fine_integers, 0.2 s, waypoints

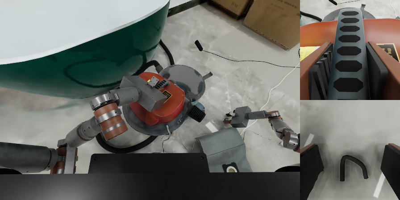R 558 -572 23, 26 41 -87, 84 -54 0, 56. L 485 -35 511, 57 -52 -64, -67 -74 0, 25. Base. Camera 155 1 990, 50 -1 -86, -1 -100 1
55808,-57248,2254,-24777,-13507,-6498,5589,48511,-3472,51096,24191,-9389,11371,2496,0,0,0

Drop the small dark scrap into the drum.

55833,-57224,2117,-24788,-13522,-6485,5630,48507,-3469,51069,24190,-9392,11372,0,-1,0,3
